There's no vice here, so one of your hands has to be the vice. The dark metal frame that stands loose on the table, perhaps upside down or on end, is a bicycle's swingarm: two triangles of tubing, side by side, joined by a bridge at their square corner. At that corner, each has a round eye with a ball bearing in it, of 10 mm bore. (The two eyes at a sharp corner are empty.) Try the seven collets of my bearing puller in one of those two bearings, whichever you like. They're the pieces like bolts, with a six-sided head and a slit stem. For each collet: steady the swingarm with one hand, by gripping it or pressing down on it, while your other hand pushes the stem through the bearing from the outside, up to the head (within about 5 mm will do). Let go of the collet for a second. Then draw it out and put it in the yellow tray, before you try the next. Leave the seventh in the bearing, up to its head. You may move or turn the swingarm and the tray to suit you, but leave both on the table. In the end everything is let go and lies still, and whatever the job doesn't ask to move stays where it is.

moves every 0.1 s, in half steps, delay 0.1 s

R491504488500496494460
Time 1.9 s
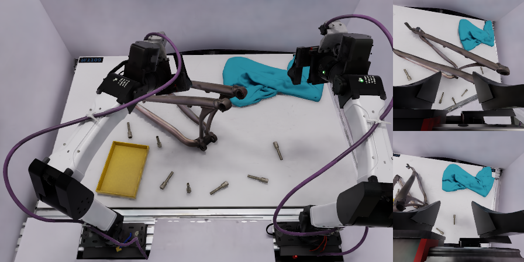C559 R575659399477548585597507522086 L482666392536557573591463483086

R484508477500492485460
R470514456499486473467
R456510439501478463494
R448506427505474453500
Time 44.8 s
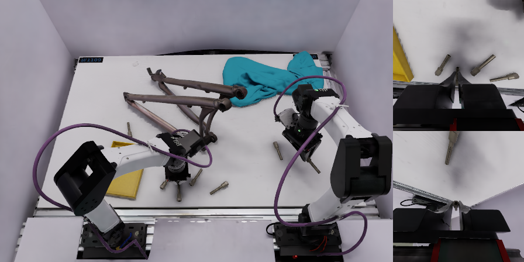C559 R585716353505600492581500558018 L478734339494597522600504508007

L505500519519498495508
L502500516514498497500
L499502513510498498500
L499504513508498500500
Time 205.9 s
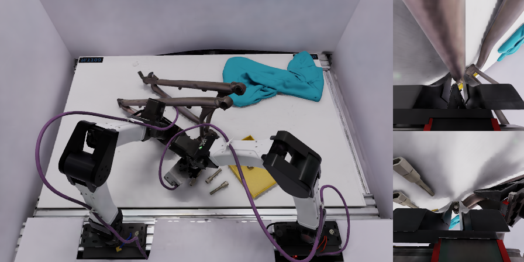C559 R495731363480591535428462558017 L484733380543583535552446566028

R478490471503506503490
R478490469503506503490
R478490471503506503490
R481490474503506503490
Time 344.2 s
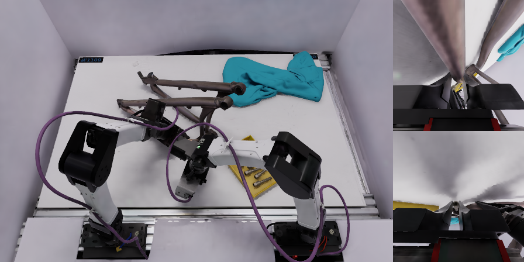C559 R497732356488597520408481533017 L484733380543583535552446566028

R490502502502534516490
R485502508505542521490
R484502510506542523490
R487504507506534517490
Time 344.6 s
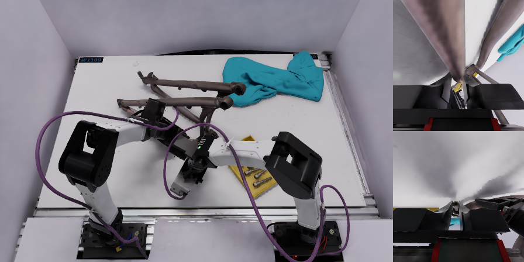C559 R495732357482596523414474544017 L484733380543583535552446566028

R490504509508532515490
R490504511510530514490
R490504511510526514490
R492504510509520510490
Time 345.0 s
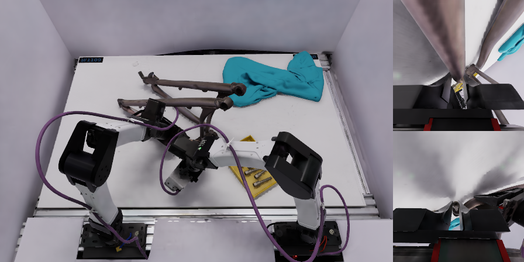C559 R494731359478593528424466555017 L484733379543583534552446566028

R494502508506514507490
R495502505503508505490
R498502507503506503490
R497504503
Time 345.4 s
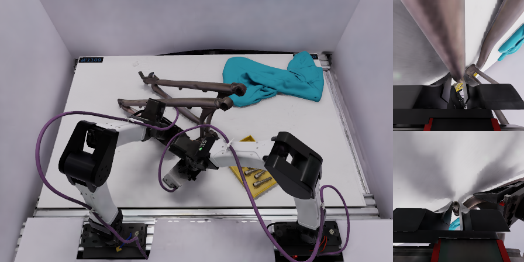C559 R494731361477592531429462559017 L484733379543583534552446566028

R496502499
R493502496
R493502496
R493502496
R493502496
R493502496
R493502496
R493502496
R493502496
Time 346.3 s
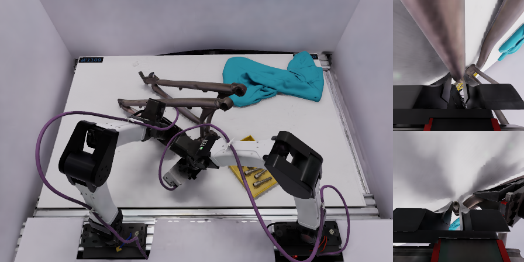C559 R494732362477592532430461560017 L484733379543583534552446566028

R493502496
R495502497
R495502497
R495500497
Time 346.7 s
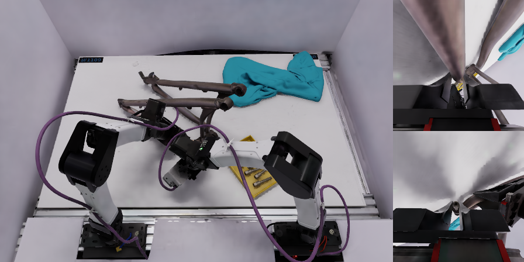C559 R494732362477592533430461560017 L484733379543583534552446566028

R495500497
R496500499
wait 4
R496500499
hold
hold
R502502508
R508502516500502500490
R514504523
R518506529
R518504529
R521506534500500498490
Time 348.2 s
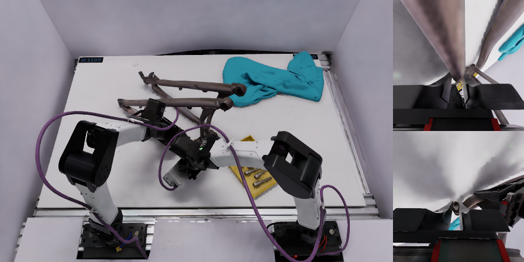C559 R495732363478592533430461560017 L484733379543583534552446566028

R520506530
R520506528
R520504528
R520506528
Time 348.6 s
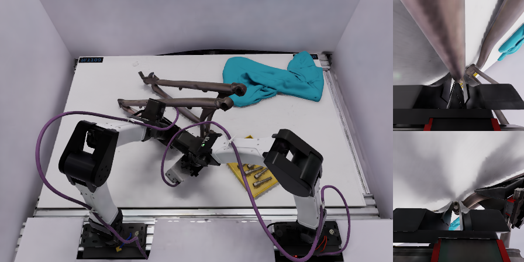C559 R497732365478592533431462561017 L484733379543583534552446566028

R517504525
R514504521
R511504518
R507504513
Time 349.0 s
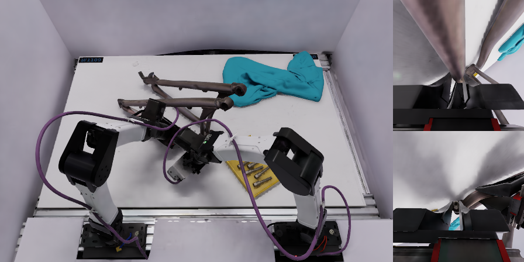C559 R498732367479592533431462562017 L484733379543583534552446566028

R504502509
R505502511
R504502509
R504502509
R504502509
R504502509
R504502509
R504502507
R501502506
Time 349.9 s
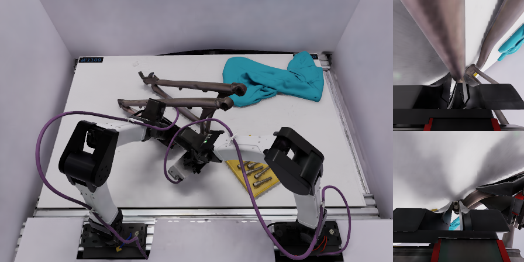C559 R498733367479592533431462561017 L484733379543583534552446566028

R501502506
R501502506
R501502506
R501502506
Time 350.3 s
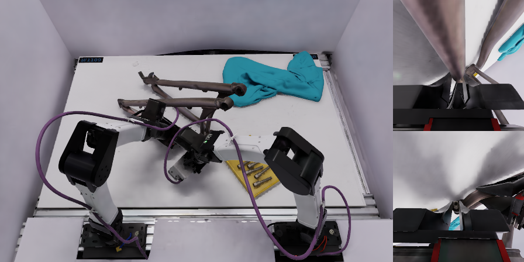C559 R498733367479592533430462561017 L484733379543583534552446566028

R501502504
R501502506
R501502506
R501502506
R501502504
R500502502499498502514
R498502500
R498502500499498502506
R493494504501500504495
R491494504501500504494
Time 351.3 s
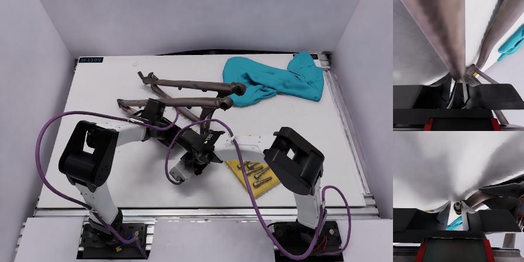C559 R499733367480592532429463561027 L484733379543583534552446566028

R495494503
R494496501
R494496501
R493494498
R490492494
R489486488500500502504
R487480483
R484468471500500502508
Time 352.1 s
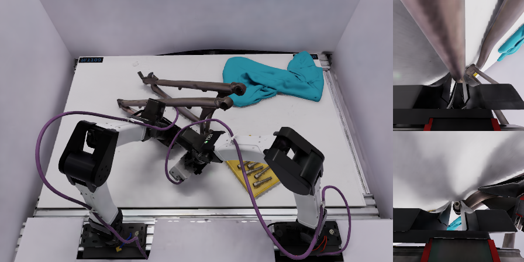C559 R499733367479592532429463561027 L484733379543583534552446566028

R478454462501500504505
R480438445501500504512
R478420431503500505509
R482408414502498508519
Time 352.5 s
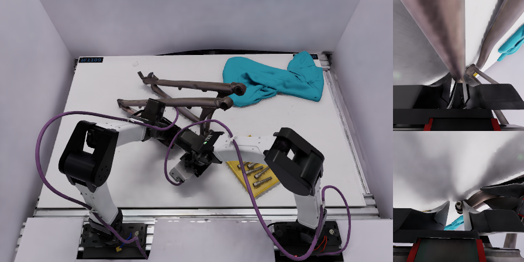C559 R500733365482593532430466562039 L484733379543583534552446566028

R486402406502496510513
R487412423505496513520
R484428446508498516511
R480442462510498516508
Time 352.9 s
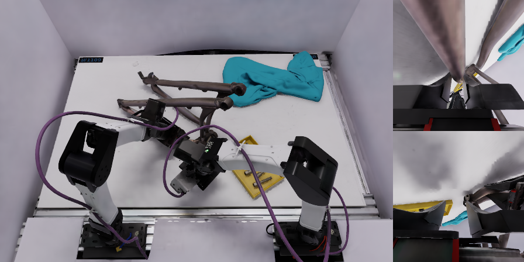C559 R504724352486595528428471563061 L484733379543583534552446566028

R474450472511498518500
R467452477511496520500
R464450480512494522506
R461448483512494524506
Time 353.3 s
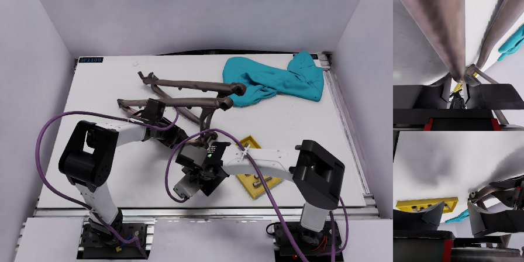C559 R507722348489595528428473564065 L484733379543583534552446566028

R458450482512494524500
R458450482512494522500
R459454484512494522500
R456456489510494522500
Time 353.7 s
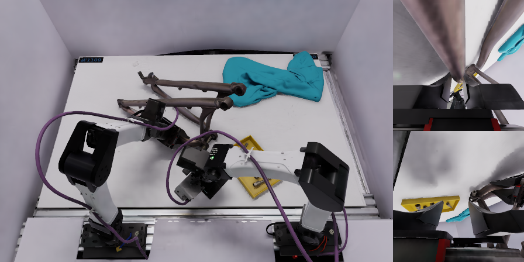C559 R508721345489595528429473564070 L484733379543583534552446566028

R455458493510494524500
R453458495510494524500
R451458496510492524500
R451458496510492524500
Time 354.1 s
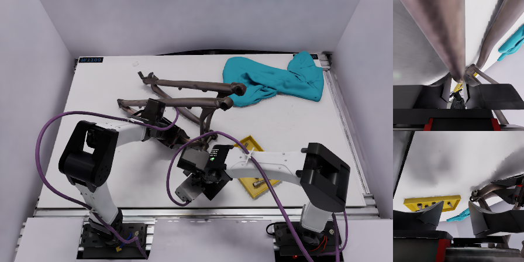C559 R508720345490595528429473565070 L484733379543583534552446566028

R454462497510494522500
R460472504509496518500
R471486507507498513500
R480492509504500509500
